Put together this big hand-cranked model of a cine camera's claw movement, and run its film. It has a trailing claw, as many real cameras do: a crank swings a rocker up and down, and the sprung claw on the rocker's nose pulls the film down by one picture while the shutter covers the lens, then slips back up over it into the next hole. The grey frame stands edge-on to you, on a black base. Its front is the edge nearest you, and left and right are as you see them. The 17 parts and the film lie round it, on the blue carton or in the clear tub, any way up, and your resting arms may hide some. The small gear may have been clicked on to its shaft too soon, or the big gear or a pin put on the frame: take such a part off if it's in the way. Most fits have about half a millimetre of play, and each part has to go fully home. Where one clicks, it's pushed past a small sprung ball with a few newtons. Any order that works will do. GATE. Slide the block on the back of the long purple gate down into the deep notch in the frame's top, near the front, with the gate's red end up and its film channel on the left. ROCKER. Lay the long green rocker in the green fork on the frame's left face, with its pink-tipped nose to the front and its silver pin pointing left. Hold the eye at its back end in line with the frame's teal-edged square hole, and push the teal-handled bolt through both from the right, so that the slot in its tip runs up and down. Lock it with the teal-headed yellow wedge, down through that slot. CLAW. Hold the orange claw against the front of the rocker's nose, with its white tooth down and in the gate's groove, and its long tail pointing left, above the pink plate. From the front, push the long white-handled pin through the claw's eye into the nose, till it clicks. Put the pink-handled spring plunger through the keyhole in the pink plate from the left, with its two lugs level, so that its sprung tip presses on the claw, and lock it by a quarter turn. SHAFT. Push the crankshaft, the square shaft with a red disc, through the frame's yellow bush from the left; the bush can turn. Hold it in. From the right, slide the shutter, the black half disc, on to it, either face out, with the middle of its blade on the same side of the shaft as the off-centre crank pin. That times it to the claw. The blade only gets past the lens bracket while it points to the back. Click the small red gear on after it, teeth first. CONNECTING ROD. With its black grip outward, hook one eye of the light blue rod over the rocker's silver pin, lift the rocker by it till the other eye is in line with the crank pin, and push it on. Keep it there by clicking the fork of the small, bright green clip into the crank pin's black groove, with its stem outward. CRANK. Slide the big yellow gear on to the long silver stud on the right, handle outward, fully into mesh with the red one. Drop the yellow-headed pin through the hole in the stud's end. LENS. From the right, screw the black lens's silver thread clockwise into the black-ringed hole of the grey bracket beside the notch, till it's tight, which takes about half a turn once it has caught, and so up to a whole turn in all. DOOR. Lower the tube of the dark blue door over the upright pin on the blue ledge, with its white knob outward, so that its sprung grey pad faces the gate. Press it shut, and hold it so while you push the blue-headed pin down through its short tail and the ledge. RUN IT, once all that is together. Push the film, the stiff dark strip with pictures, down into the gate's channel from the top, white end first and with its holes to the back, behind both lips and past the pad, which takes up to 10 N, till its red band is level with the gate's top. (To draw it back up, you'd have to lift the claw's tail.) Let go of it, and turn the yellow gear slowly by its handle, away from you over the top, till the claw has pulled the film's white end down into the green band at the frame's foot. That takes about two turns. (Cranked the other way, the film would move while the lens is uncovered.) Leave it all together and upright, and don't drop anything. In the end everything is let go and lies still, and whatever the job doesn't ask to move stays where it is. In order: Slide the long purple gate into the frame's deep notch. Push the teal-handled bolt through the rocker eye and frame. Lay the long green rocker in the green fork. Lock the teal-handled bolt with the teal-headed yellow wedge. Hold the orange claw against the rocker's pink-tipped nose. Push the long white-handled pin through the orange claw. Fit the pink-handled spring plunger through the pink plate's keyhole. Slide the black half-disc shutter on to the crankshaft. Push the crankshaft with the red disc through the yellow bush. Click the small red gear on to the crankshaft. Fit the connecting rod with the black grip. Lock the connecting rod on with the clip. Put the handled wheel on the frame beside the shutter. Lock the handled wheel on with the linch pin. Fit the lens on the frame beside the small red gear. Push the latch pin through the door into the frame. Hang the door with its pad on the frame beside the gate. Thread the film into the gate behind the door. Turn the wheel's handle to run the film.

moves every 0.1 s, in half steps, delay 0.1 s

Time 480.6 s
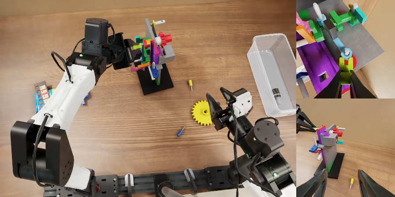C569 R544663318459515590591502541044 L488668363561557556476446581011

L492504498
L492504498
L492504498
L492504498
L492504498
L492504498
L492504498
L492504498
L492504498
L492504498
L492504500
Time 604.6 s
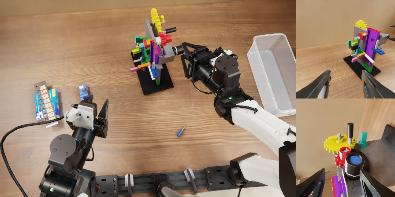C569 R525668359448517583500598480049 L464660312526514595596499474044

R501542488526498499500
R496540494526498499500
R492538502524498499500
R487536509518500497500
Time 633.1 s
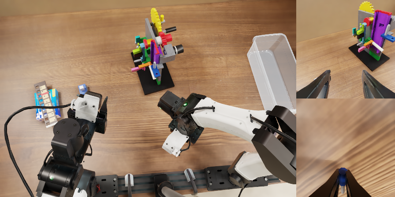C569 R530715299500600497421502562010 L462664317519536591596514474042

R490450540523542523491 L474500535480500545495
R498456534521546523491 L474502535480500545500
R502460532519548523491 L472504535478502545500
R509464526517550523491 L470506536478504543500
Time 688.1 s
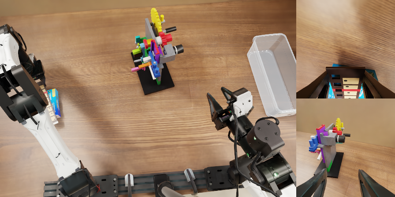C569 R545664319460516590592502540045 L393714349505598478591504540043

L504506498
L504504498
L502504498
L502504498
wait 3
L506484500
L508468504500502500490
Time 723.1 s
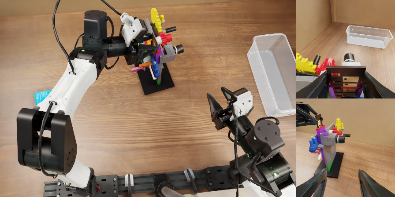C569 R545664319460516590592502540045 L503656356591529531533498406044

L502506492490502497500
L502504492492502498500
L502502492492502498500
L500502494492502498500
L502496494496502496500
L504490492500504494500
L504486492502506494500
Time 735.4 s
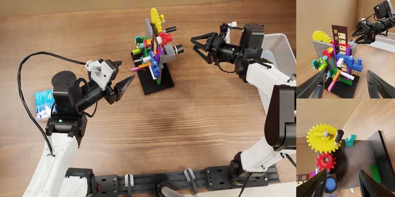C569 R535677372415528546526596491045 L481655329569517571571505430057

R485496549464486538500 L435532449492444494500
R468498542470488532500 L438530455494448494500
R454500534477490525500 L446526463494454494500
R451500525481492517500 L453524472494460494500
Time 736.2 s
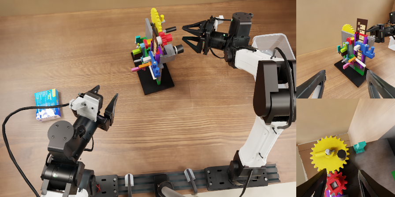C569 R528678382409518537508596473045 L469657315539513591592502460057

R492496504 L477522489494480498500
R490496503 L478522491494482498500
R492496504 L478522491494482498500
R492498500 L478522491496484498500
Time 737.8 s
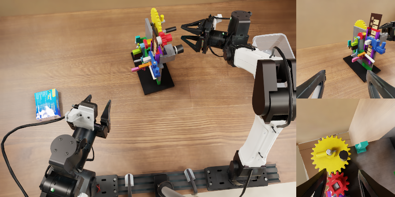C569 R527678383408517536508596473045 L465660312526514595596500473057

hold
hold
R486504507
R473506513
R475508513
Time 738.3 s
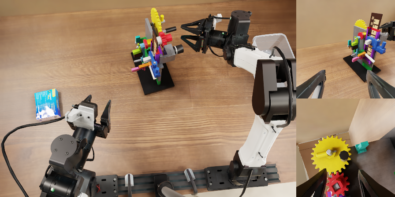C569 R525678383408517535508596474045 L465660312527514595596500473057

R475508515
R479506519
R479506521
R485506515
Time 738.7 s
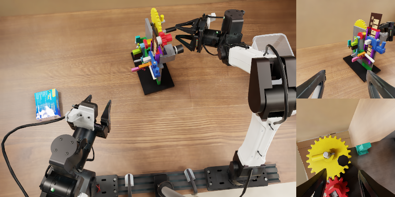C569 R521678384407517533508596474045 L465660312527514595596500473057

R487506513
R489504515
R485504517
R485506515
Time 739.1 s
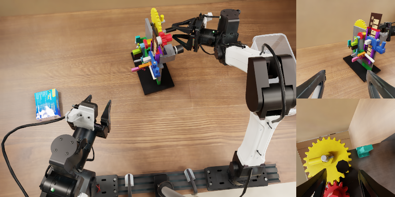C569 R519679385407517533508596474045 L465660312527514595596500473057

R485506515
R489504513
R495502512
R499502510
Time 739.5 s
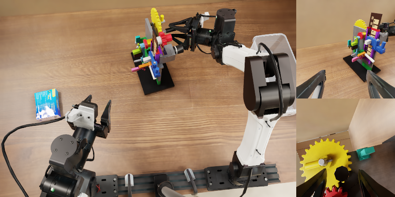C569 R517680386407517533508596473045 L465661312527514595596500473057

R501502510
R501502510
R499502510
R500502508
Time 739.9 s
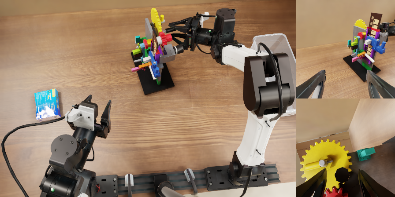C569 R517680387408517535508596473045 L465661312527514595596500473057

R500502504
hold
hold
hold
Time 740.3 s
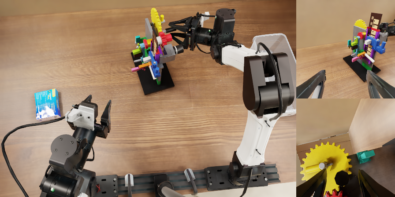C569 R517680387408518536508596473045 L465661312527514595596500473057

hold
R500500498500498500460
R500500498500498500460
R500500500500500500478
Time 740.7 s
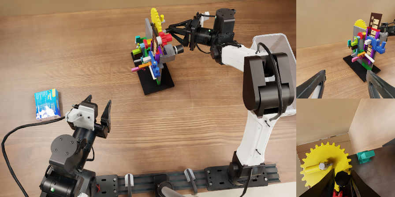C569 R517680387408518536508596473015 L465661312527514595596500473057

R500500500500498500486
R500500498500498500486
R500500498502498500486
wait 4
R500500498500500500506
hold
R504498498
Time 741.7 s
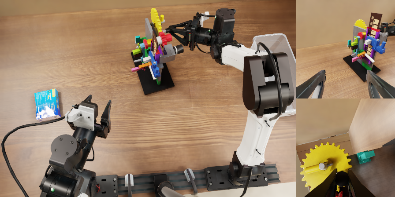C569 R517680388408518536508596473015 L465661312527514595596500473057

R510498501
R510494497
R506492492500500502500
R505488486502498502500
R503484482502496502500
R501480478502494504500
R501474474504492504500
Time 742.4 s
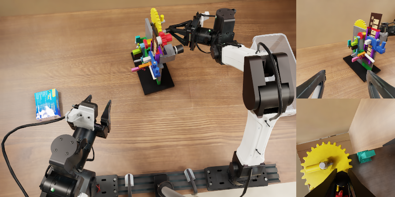C569 R517679387408517535508596474016 L465661312527514595596500473057

R501474474504492504500
R501466474506492504500
R500460470508492504500
R500454470508492504500
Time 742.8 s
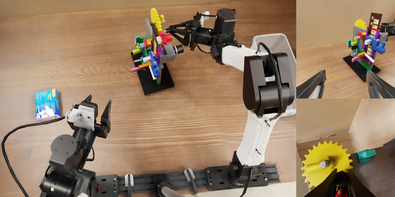C569 R517679387408516535507597475016 L465661312527514595596500473057

R501450472510492505500
R503448476510494505500
R503446478508496502500
R505446480506500502500
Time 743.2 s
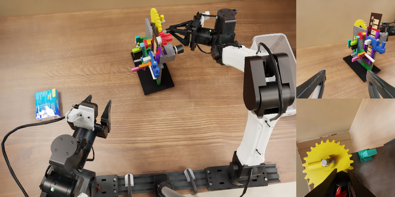C569 R517679387408516535507597475016 L465661312527514595596500473057

R507444484506502500500
R509446484504502500500
R509448486500504500500
R507444490
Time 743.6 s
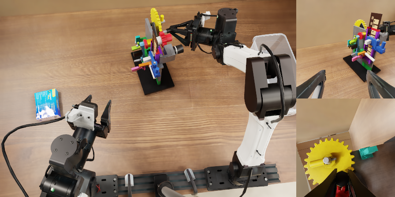C569 R517678386408518535508596472016 L465661312527514595596500473057

R506442492
R500438494506500502500
R494432496506500502500
R494432498508500502500
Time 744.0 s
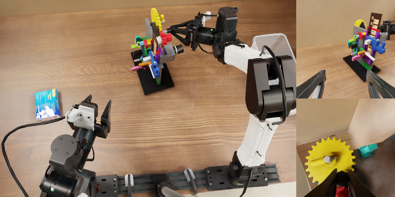C569 R518677385408519535508595469016 L465661312527514595596500473057

R498426502510500503500
R498420506512502503500
R497414512514502503500
R495410518518502503500
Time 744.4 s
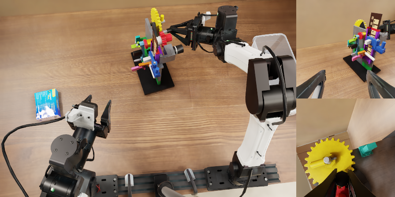C569 R518677385408521534509593465016 L465661312527514595596500473057

R495404524520502503500
R492402530522502503500
R492400530524504503500
R492398536526504503500
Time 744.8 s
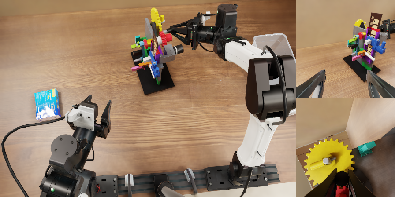C569 R518677386408523532510592463016 L465661312527514595596500473057

R492396544528506503500
R490396542528506503500
R490396544528506503500
R488394547526508503500
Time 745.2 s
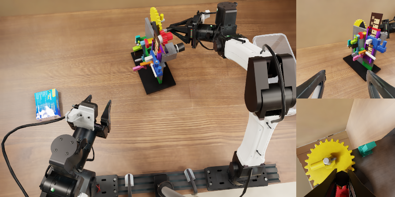C569 R517677387408523531510592463016 L465661312527514595596500473057

R485396551526508503500
R483396551526508503500
R481400549526506503506
R482400547524506503500
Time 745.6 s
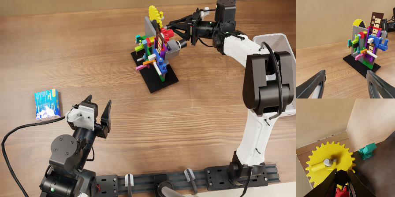C569 R517677391408522531510593463016 L465661312527514595596500473057

R480400539524508503500
R480404537522508503500
R480406539522508503500
R478408539522508503500
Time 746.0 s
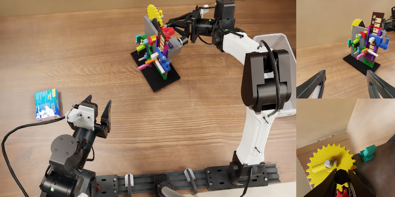C569 R517677393407522531510593464016 L465661312527514595596500473057

R478410537520508505500
R478412537520508505500
R480412533520508503500
R480412531518508503500
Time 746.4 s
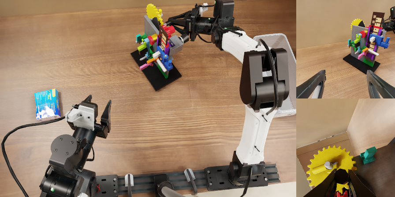C569 R516678395407522531510593465017 L465661312527514595596500473057

R480410529518510503500
R481410527518510503500
R481412527518510503500
R481412527518510503500
R481412527518510503500
R481410527518510503500
R483420525518510503500
R485426525518510505500
R485434523518510505500
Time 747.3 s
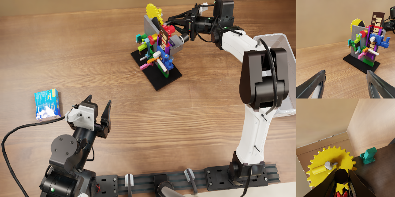C569 R516677395407521531510594467017 L465661312527514595596500473057

R487444519516510503500
R489450515512510503500
R491458514510510503500
R491466512508510502500
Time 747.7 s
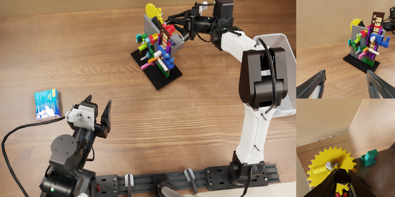C569 R516677396407519532510595470017 L465661312527514595596500473057

R493474512506510502500
R493480510506510502500
R493482510504510502500
R496490508502510502500
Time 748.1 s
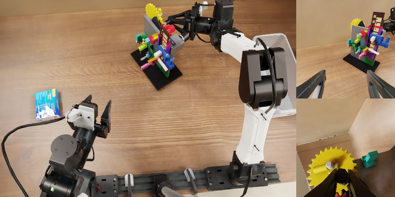C569 R516677396407518532509596473016 L465661312527514595596500473057

R496496508500508502500
R498504506498508502500
R498512504496508500500
R500520504494508500500
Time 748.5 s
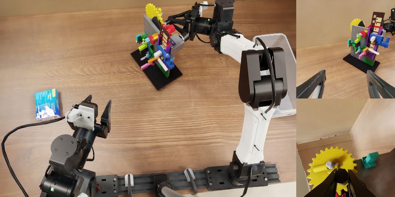C569 R516677396407516533508597476016 L465661312527514595596500473057

R500526502494508500500
R502534502492508500500
R502540500490508499500
R504546498488508499500
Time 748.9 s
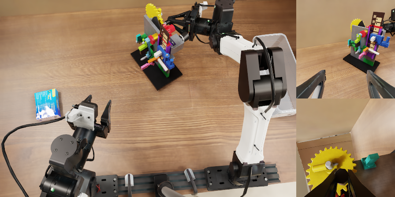C569 R516678396407515533508598479016 L465661312527514595596500473057

R506544498486510499500
R504544496484508499500
R506542494484508499500
R501542490484506499500
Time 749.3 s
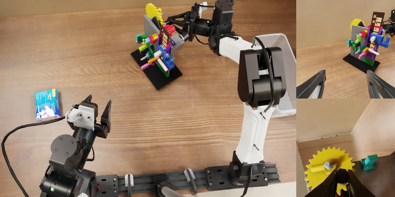C569 R516678396407514534507598480015 L465661312527514595596500473057

R495542484482504499500
R493542478480502499500
R493542472480500499500
R496538468480498501500
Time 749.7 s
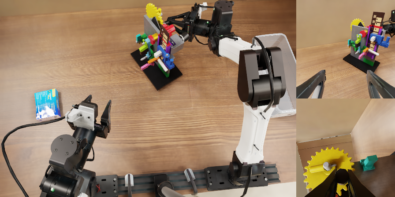C569 R516679396407514535507598480015 L465661312527514595596500473057

R496534464482498501500
R502532462482500501500
R508530462480500501500
R508528460480500501500
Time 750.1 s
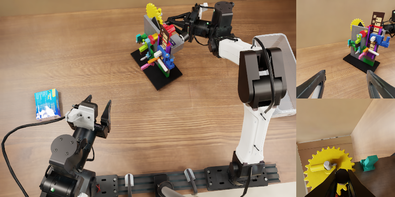C569 R516678396408514537507598482015 L465661312527514595596500473057

R508524458480500501500
R507520450480496501500
R507518444480494503500
R507516444480490503500
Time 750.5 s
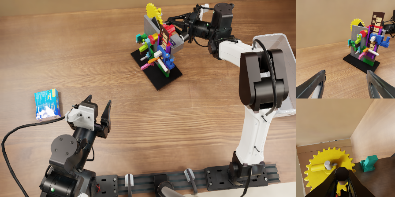C569 R516678395410515542508598482015 L465661312527514595596500473057

R500500500500500500500
R500500500500500500500
R500504498
R502502498
R504502498
R502510500490496501500
R498518500484492503500
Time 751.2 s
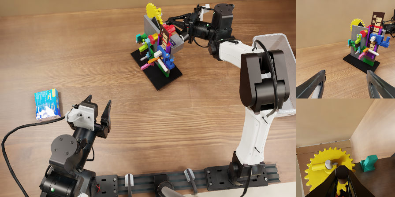C569 R516678395411516542509598481015 L465661312527514595596500473057

R494524502482490507500
R494524500482490507500
R496522498482494505500
R498522494482498503500
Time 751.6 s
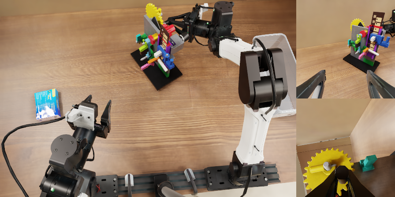C569 R516679396409516537508597479015 L465661312527514595596500473057

R499524490484498503500
R499524486484498503500
R497526478482494503500
R496528470480492505500
R496528466480490505500
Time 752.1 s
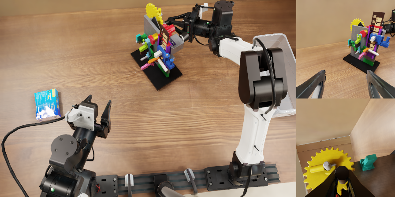C569 R516679396408516537508597479015 L465661312527514595596500473057

R496526464482492505500
R498524460484492505500
R502524458482494503500
R504524456482496503500
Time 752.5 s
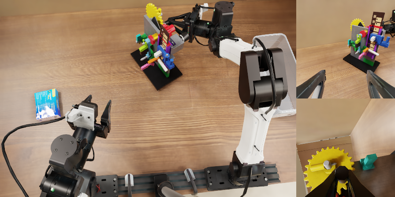C569 R516678395408515537508598480015 L465661312527514595596500473057

R506522456482498503500
R506522452480498503500
R507520446480494503500
R507516440480492505500
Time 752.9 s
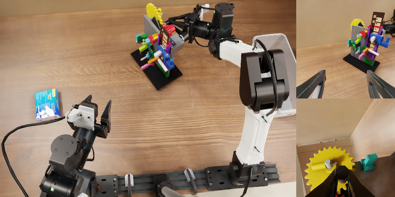C569 R516678395410516542509598481015 L465661312527514595596500473057

R505514436480486507500
R503512434480482509500
R499512434480478509500
R499512434480478509500
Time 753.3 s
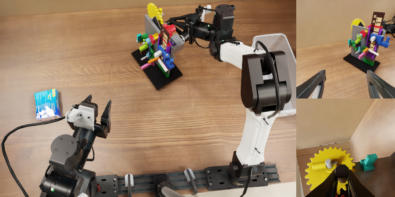C569 R518678394412516545509598481015 L465661312527514595596500473057

R497512436480478509500
R497510436480478509500
R497510438480478509500
R497510438480478509500
R497510438480478509500
R497510438482478509500
